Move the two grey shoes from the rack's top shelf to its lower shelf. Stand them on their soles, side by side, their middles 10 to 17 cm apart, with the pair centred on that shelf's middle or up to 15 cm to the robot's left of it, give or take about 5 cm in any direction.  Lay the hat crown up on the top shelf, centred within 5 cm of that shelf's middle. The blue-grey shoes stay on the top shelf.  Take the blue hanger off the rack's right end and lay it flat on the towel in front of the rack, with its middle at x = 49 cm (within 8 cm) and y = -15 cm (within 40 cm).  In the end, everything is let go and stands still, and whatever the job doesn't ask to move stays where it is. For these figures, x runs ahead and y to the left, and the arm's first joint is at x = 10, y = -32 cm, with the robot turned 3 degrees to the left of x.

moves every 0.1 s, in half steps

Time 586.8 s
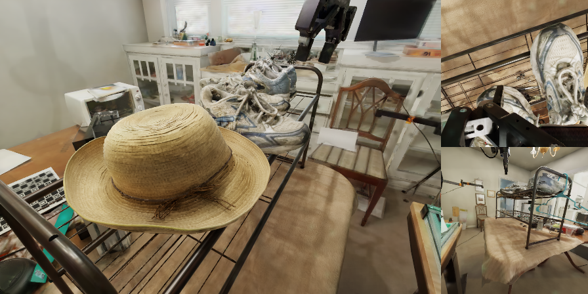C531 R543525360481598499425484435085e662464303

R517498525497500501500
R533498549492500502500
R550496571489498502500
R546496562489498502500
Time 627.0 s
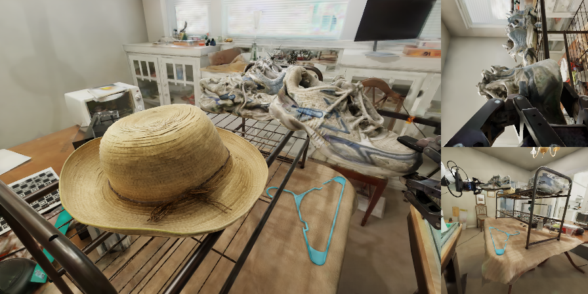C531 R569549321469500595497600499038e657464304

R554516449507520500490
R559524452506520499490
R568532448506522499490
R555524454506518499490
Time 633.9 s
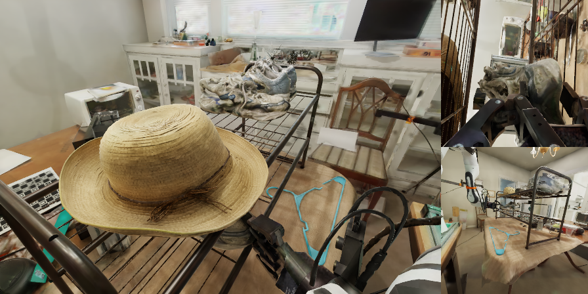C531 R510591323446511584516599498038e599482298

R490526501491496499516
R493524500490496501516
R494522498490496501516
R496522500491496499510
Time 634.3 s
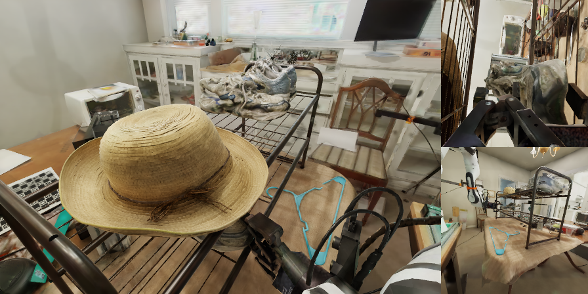C531 R508592323446510583515599498053e598482298

R498524499489498498500
R500524500491498499500
R502518501494498498500
R503512499
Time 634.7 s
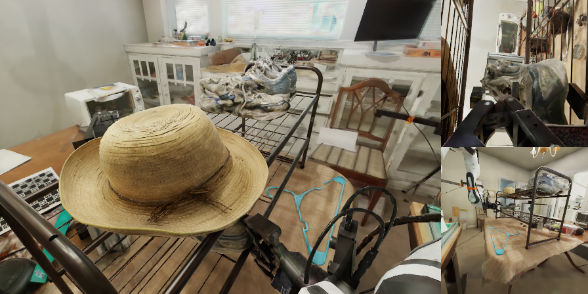C531 R508594323445513583515599495054e598483299

R504508498
R505508496
R506508494
R506508494
R505508496
R505508496
R505508496
R505508496
R505508496
R505508496
R505508496
R505508496
R520506484
R533504474
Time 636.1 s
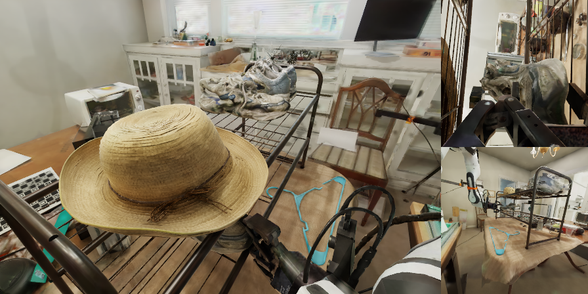C531 R508594323445513582515599495053e598483299

R546510465
R559516459
R571526455
R580536451
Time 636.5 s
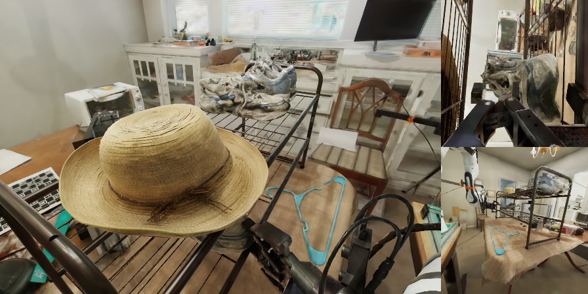C531 R512595318444514581515599494053e599482298

R590528443
R590506443
R566484463505504503500
R554446496499500490506
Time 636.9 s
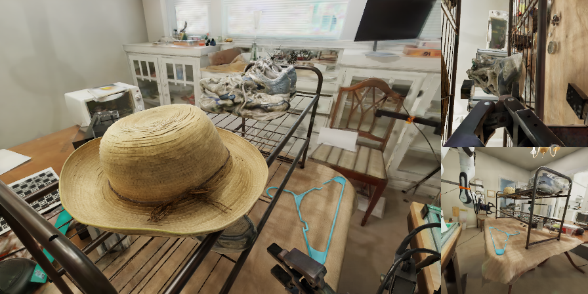C531 R522600309443518580518598491054e601481295

R548416528494498475506
R553386569490496468505
R560362599488494466500
R555384585492494479500
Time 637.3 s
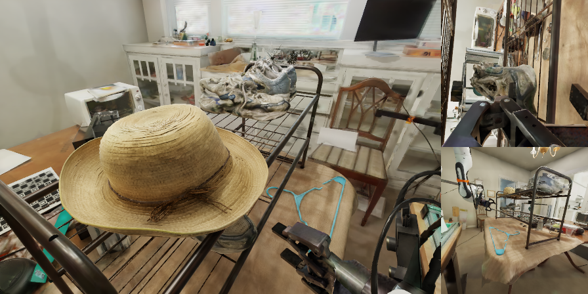C531 R526590316445530578531594486060e616471301

R563390594495494482500
R567398599496494483500
R565398614496492483500
R563392629495492485500
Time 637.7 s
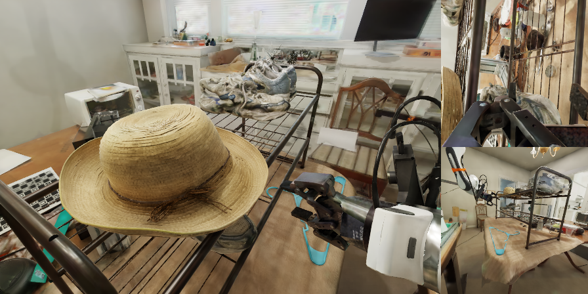C531 R532578330446538575540590483060e641464307

R559390634496490488500
R561390633496490491500
R555404615498492492500
R549418599499492494500
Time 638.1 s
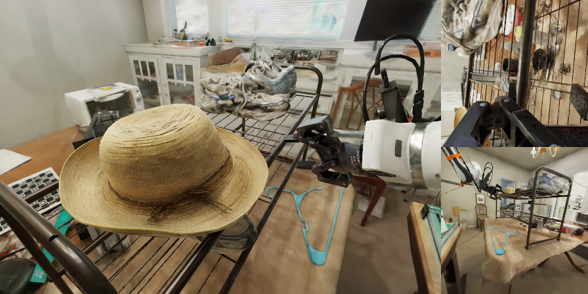C531 R538564350446543572545587481060e664464310

R541432585499492494500
R531452560500494496500
R527458562500494496500
R522460566499494494500
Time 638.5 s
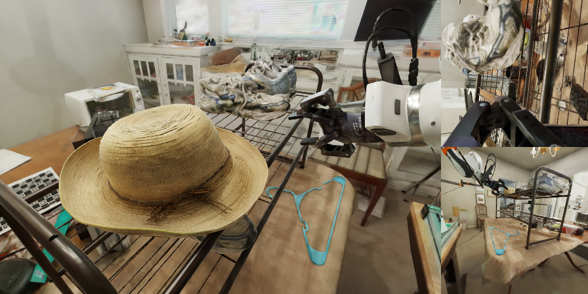C531 R541558361445545570548586482060e674467310

R521458575499494494500
R517458567
R505462563498496496500
R499468554
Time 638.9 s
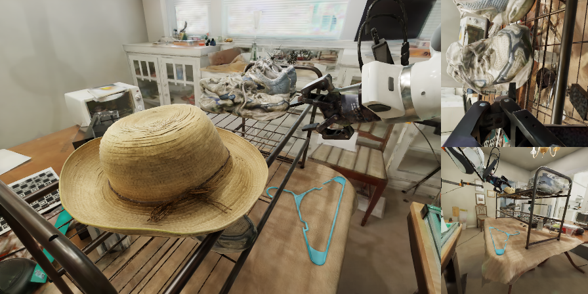C531 R544554370445548568550585481060e678468309

R494474551498496496500
R492478547e485494502
R492484542500496496500e482494503
R491488537500496496500
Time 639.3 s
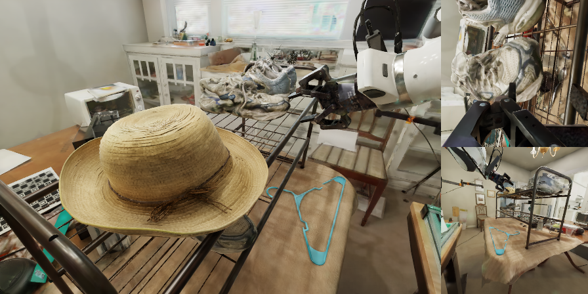C531 R544551376444549567551584481060e677468309

R489492533499496494500
R490492531
R490490531
R490490531
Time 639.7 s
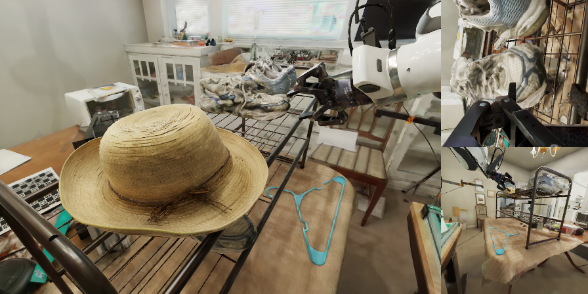C531 R544551379444550567552583481060e676467309

R490492527
R490492520
R490494515
R493494512
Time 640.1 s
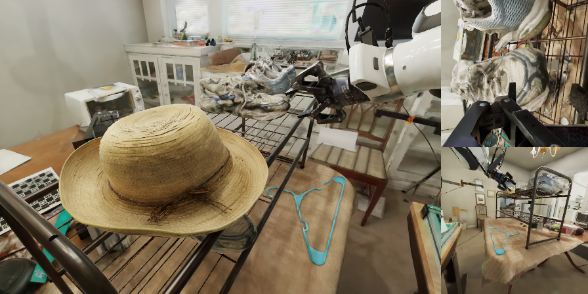C531 R544551380444550566552583481060e675467310

R493494512
R493494512
R494494510
R496496507
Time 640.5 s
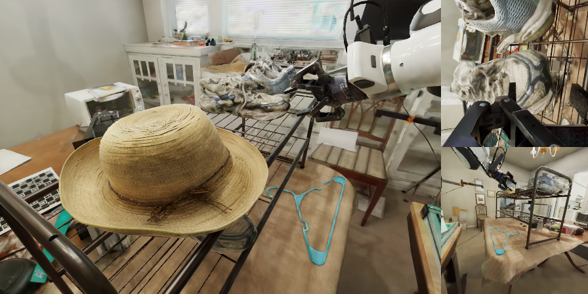C531 R543550382444550566552583481060e674467310

R496498502
hold
R498500496
R498500496
R498500496
R499500497
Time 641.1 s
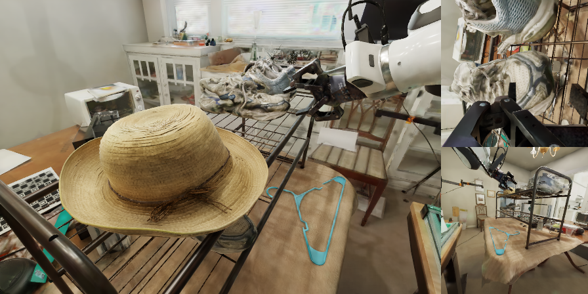C531 R543550382444550566553583482060e674467311

hold
hold
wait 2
R489504514
R478508524
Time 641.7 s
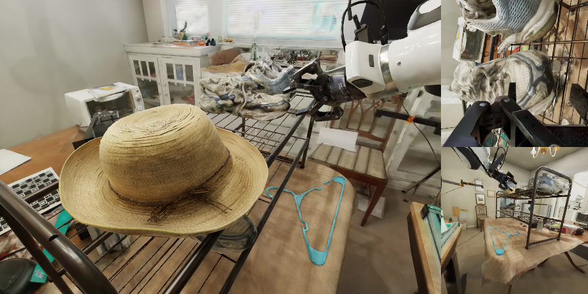C531 R542550382444550566553583482060e673466311

R470510533
R465514533
R466514528
R470512521
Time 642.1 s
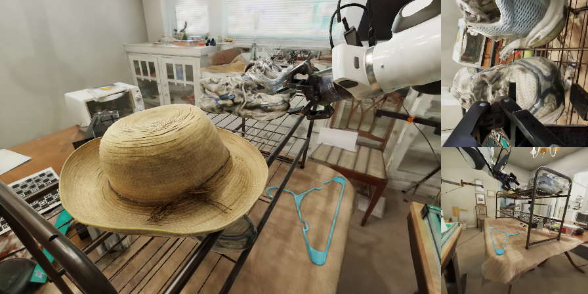C531 R539551387445550567554583482060e668465314

R475510517
R476508516
R479506515
R480506513
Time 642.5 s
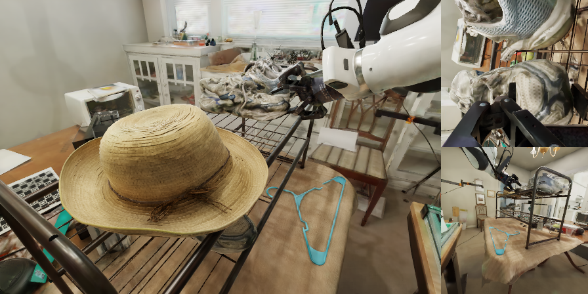C531 R537552390445550567554582482060e664464316

R482506510
R487504506
R489500502
R491498499
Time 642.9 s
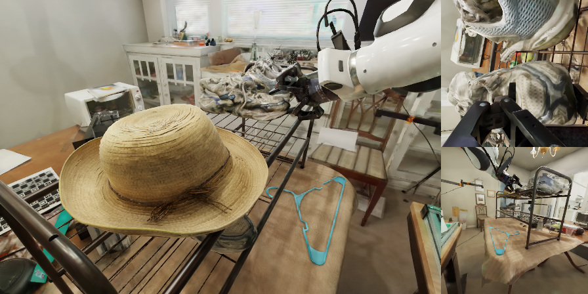C531 R536553391445550567554582482060e662464317

R493498500
R494498498
R494498498
R494498498
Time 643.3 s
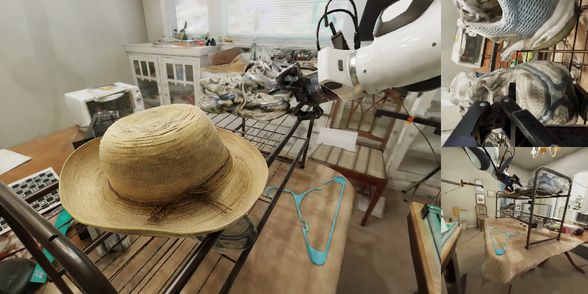C531 R535553391445550566553583481060e661464317

R496498500
R497498501
hold
R498498499501500498460
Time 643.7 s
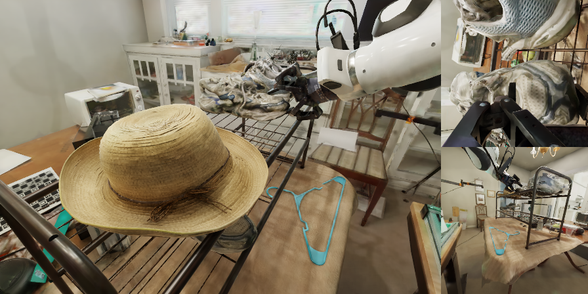C531 R535553391444550566553583481058e661464317

R500498500501500498460
R500498500501500498460
R500498500501500498460
R500500500501500498460
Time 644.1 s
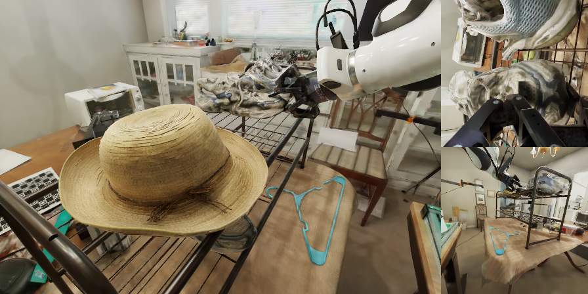C531 R535553391444550566553583481040e661464317

R500500500501500498460
R500500500501500498460
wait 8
R500488496506502513490
R500478493512504526490
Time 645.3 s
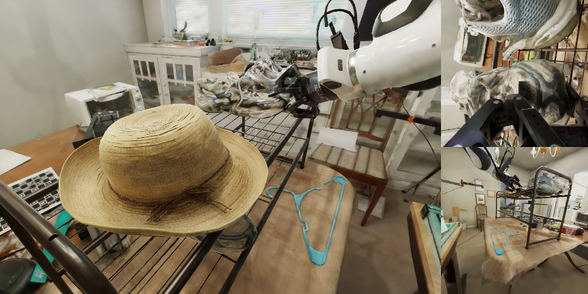C531 R535553391443548566551584482040e661464317

R500466488516506538490
R500456486519508545461
R500446481520508551463
R501440479521508553464
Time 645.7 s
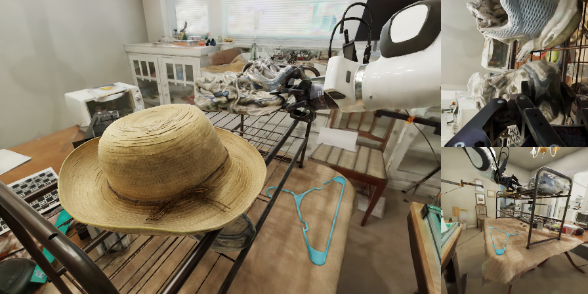C531 R534550390438532572534593488033e663464317

R512440455518514542466
R523444429514520530467
R539448411511526521468
R545458432509522513468
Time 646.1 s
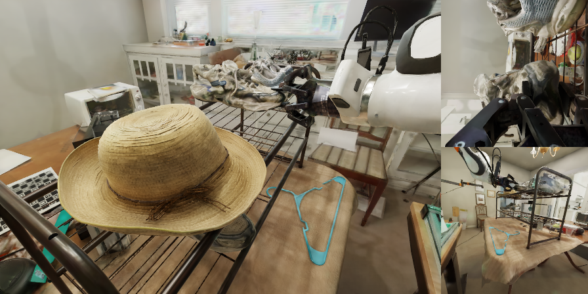C531 R532545380440520577519598490032e665465316

R559464436509524508490
R571468440510528506490
R577470430511532505490
R567474446512524503490
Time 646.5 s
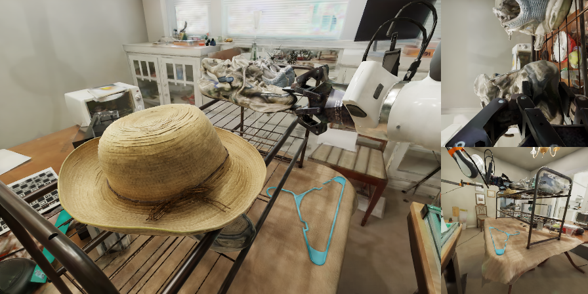C531 R537542369448517584514598489032e668465313

R570478445512524503490
R577480449512526503490
R583480439511530505490
R571480455511524502490
